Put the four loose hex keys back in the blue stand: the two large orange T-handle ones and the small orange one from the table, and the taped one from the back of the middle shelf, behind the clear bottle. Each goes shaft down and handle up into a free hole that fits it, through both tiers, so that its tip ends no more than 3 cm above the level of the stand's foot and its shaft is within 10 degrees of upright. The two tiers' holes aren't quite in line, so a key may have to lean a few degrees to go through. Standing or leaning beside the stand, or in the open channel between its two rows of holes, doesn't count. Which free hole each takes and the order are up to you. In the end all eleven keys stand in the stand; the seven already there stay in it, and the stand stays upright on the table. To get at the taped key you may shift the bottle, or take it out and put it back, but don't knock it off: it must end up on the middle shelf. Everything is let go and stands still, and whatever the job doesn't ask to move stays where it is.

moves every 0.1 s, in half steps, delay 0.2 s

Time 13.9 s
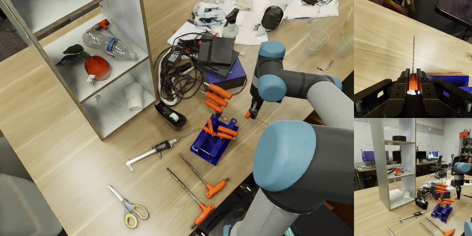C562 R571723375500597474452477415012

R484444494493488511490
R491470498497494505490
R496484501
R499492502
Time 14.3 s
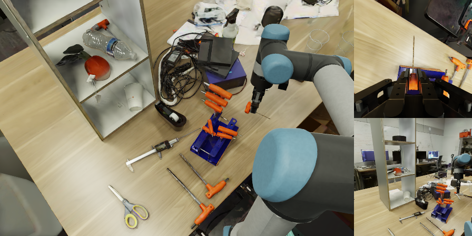C562 R568711373496594467464468412012

R499496502
hold
hold
hold
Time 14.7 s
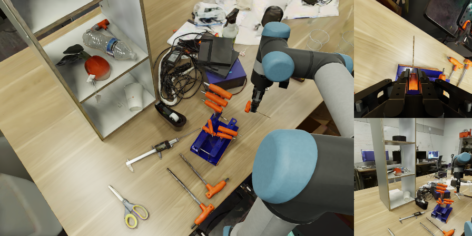C562 R568709373496594467465467412012

hold
R500502500498500501490
R497506497495496506490
R494512493493488511490
R488518489487480519490
R483524486483472526490
R480528481477466534490
R475532478475460541490
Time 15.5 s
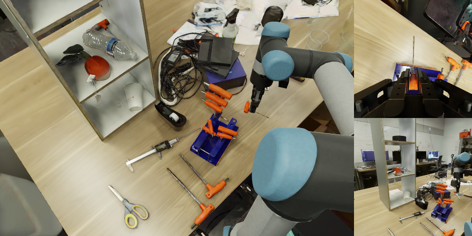C562 R566710373494593464470464412012

R472534475471454550490
R469534472472452559490
R466534471470450567490
R464530471472450573490
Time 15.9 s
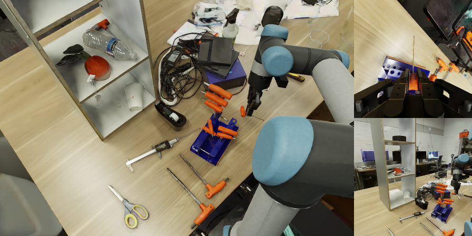C562 R563713370486587454492452413012

R462528472474452579490
R461524474475456585490
R460520477479460588490
R461514481481464589490
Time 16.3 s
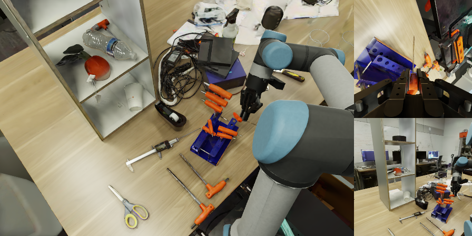C562 R558717367473575439525445421012

R462510484483470591490
R464506490485474590490
R467504493489480587490
R470502499491486582490
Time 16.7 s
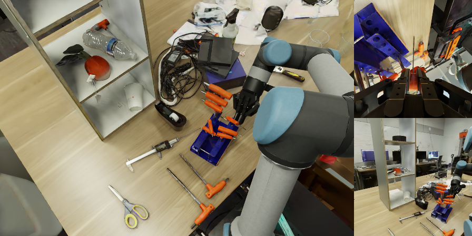C562 R553718364460557428557454432012

R473500502494492577490
R476500505496496570490
R481500506498498561490
R485500507499500552490
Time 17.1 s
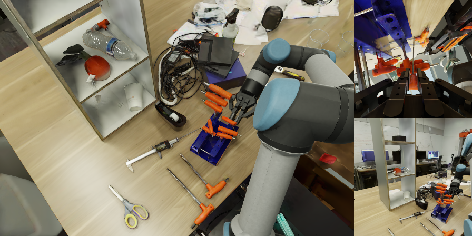C562 R549718364449538423574475438012

R489500505498502542490
R493500504499502530490
R497502503499502519490
R499502502499502511490
